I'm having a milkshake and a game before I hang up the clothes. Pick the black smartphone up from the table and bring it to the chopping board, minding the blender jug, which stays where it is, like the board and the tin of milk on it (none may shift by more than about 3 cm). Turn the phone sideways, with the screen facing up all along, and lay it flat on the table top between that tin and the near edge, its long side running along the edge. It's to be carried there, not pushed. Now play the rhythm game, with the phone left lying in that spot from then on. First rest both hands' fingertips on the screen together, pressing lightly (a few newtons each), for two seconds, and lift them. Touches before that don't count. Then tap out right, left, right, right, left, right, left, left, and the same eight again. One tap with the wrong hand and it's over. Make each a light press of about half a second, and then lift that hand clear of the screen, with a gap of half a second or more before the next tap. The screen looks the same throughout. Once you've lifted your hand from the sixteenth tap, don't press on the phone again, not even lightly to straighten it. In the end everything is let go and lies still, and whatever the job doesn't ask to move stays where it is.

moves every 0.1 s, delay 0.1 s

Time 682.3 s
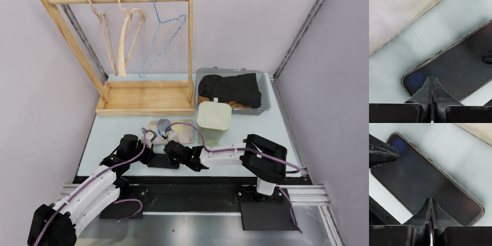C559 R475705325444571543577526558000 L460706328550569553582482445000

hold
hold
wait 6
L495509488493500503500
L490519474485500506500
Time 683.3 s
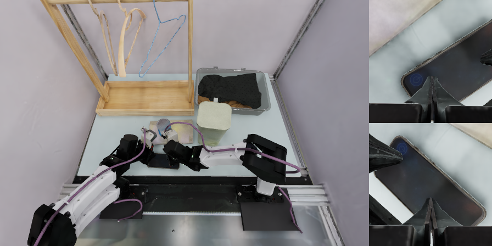C559 R475704325443570543577527558000 L460706328550569552582482445000

L485527466481500508500
L482531462480499510500
L484525470484499508500
L486521476488499507500
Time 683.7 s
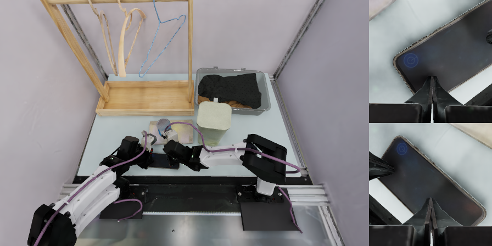C559 R475704325443570543577527558000 L458710322547577544583480447000

L487519478489499507500
L488519478489500507500
L495509489495500503500
L501498501500500499500
L506489514508500496500
L512479528515500494500
L512480527515500494500
L509485521511500495500
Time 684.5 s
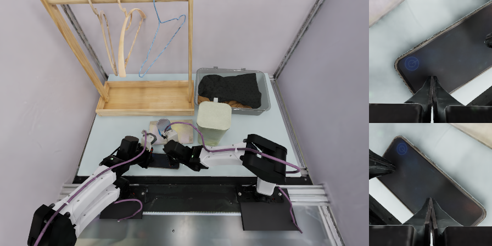C559 R475704325443570543577527558000 L459709324548574547582481447000

R512510496498501493500 L505490513507500497500
R524520492496500487500 L503494508504500498500
R534531488494500482500 L503495505503500499500
R539538486493500479500 L503496504
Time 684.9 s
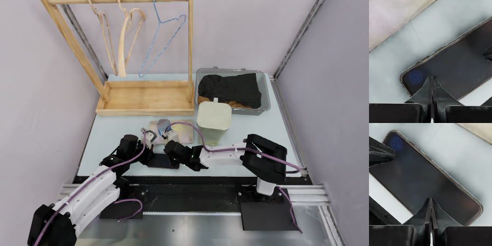C559 R477706324447573542578524558000 L460706328550570552582482445000

R534535487493499482500 L502497503
R530532489494499485500 L501498503
R524527491495499488500 L501499502
R521526491496499489500
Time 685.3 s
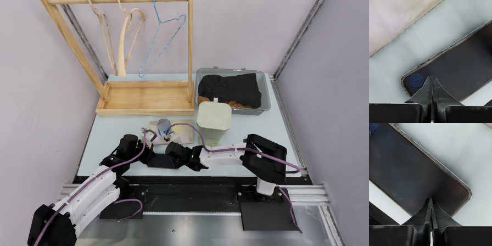C559 R482710322454579539580519557000 L460705329550568553582482445000

R508511496498500496500
R495497502501500503500
R484488507503500509500
R472479511506500515500
